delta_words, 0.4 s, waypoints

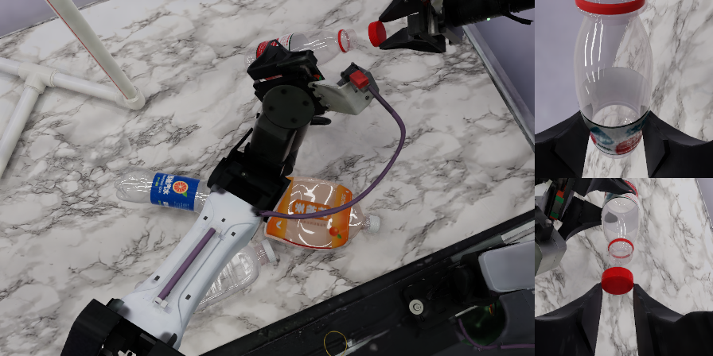R 153 500 316, -79 60 9, -6 -22 97, 31. L 27 597 329, 27 23 94, 53 77 -34, 49. Camera 777, 0 97 24, 100 0 0

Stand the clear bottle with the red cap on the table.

R right 18 down 53 near 12 tipnear 26 cw 27 tipright 2 close 31 L right 45 down 20 away 16 tipnear 7 cw 13 tipright 17 close 43
